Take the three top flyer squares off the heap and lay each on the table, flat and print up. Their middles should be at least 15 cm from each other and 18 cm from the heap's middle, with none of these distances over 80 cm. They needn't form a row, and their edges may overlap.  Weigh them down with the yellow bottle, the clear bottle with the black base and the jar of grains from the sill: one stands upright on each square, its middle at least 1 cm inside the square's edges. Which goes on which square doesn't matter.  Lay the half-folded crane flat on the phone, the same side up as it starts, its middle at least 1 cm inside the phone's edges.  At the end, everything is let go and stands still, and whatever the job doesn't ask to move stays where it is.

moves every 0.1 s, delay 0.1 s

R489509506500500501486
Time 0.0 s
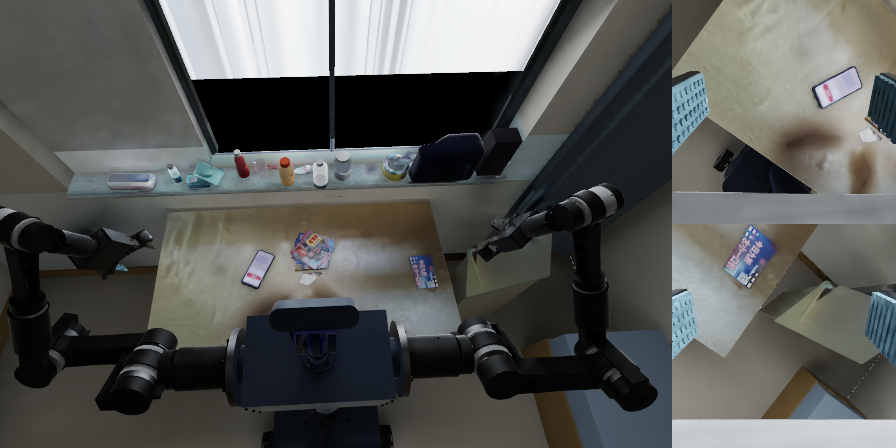C561 R610730363501595532574478564085 L364731352500595531574479564085

R478517511500499502486 L500502499
R468526516499498502489 L500502499
R461531520
R456536522498498502500
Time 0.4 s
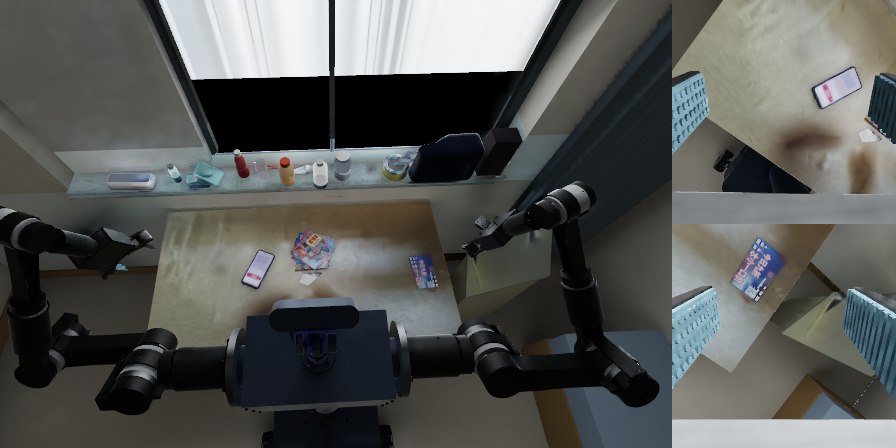C561 R602737367499595532574479564067 L364730352500595531574478564085

R454538522498497503500
R453538522498498503500
R453538523499498503500
R454537523499497502500
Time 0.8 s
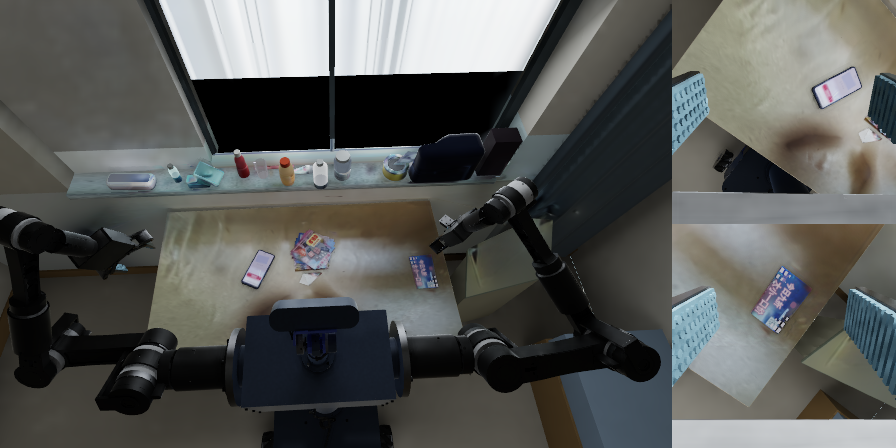C561 R580754378494595530574484566068 L364730352500595531574478564085

R454537522498498502500
R453538522498498502500
R454537522499498503500
R453538522499498503500
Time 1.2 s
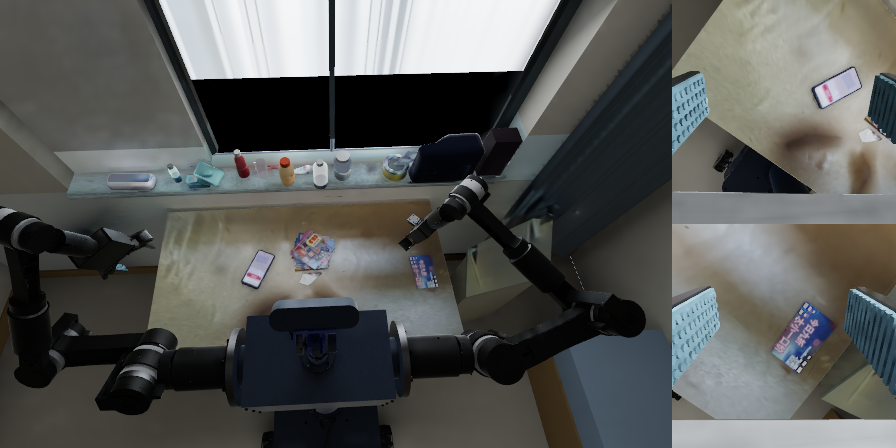C561 R560770387491595528573487567068 L364730352500595531574478564085

R453538522498498503500
R454537522498497502500
R454537522498498502500
R452538522499498503500
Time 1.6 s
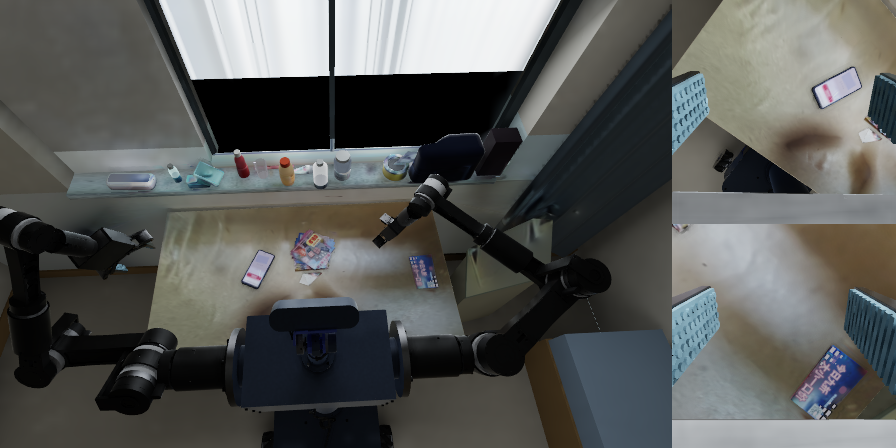C561 R541786397487596526572491569068 L364730352500595531574478564085

R452537522499498503500
R453537522498498503500
R453537521498498503500
R453538521499498502500
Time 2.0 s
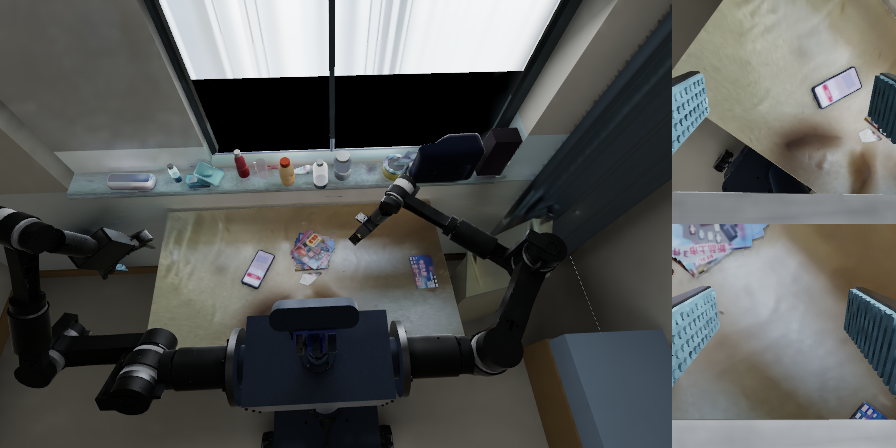C561 R521801407482595524571495571068 L364730352500595531574478564085

R452538522499498502500
R454539521498498503500
R458539519498499503500
R465537517
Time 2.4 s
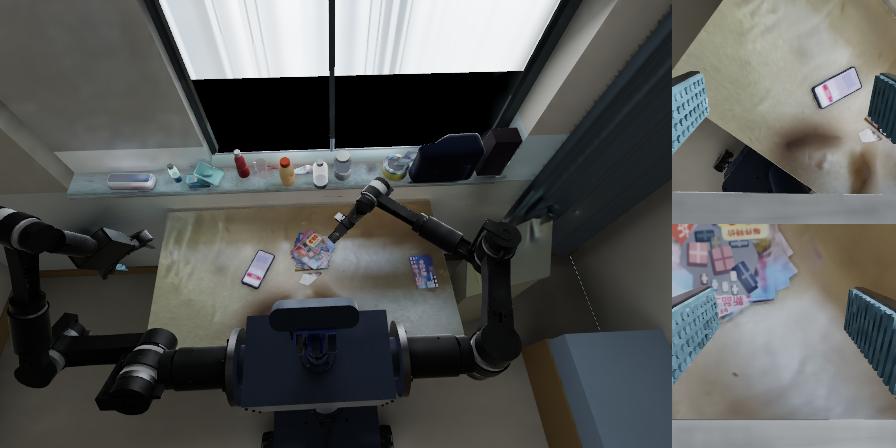C561 R502818416479595522569499572068 L364730352500595531574478564085

R468535513
R474531510
R479526508
R484520506
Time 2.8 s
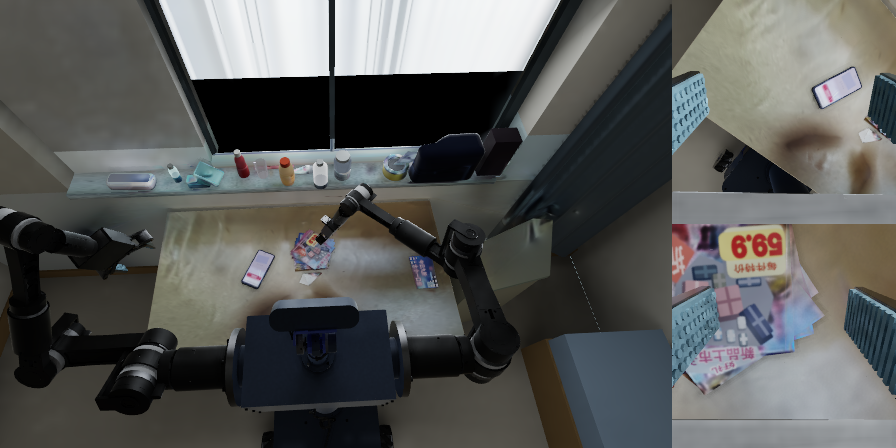C561 R490832421478595521569500572068 L364730352500595531574478564085

R487516504
R493508502
R497501501
hold
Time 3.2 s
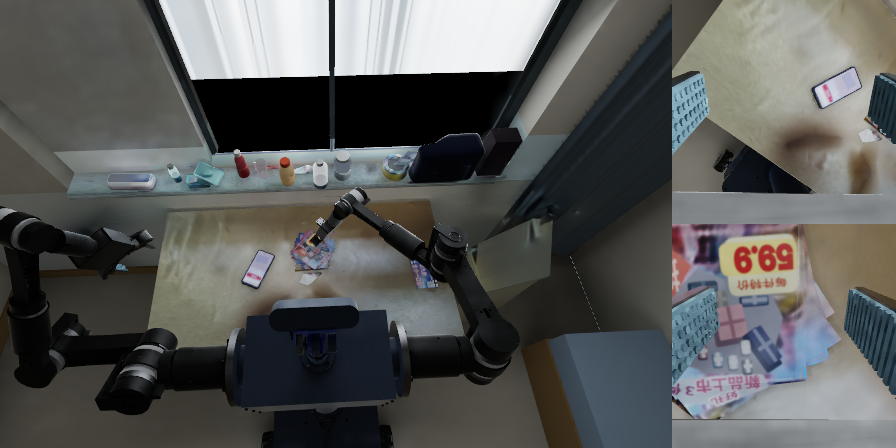C561 R486838422478595521569500572068 L364730352500595531574478564085

hold
hold
R502503500500500500460
R503507499500500500460
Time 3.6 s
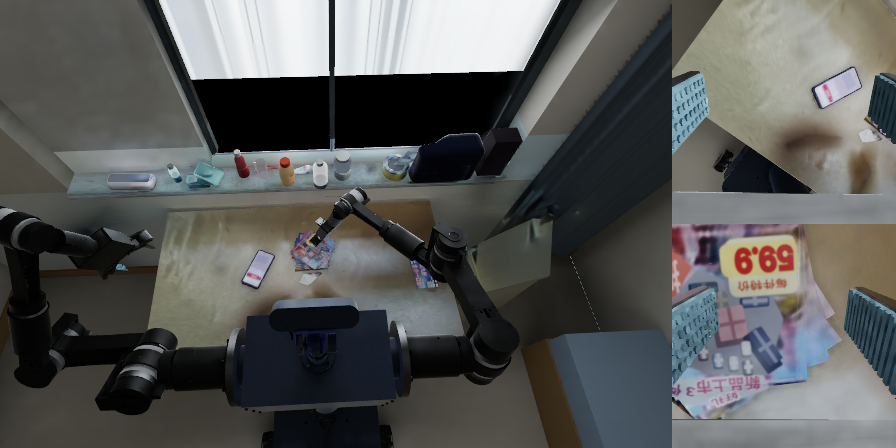C561 R486838422478595521569500572068 L364730352500595531574478564085

R504510498499500499460
R505510498499500498478
R504510498499501499500
R503510498
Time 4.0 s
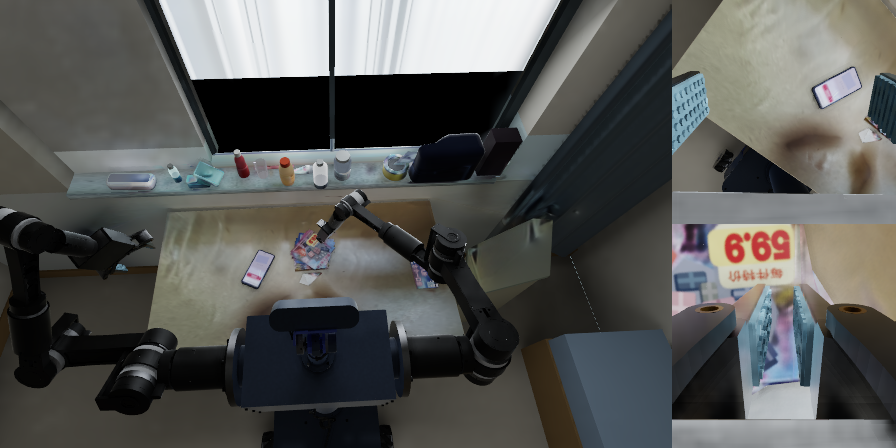C561 R488842422480596520569499572013 L364730352500595531574478564085

R502510499
R502510500
R501509500
R500508500
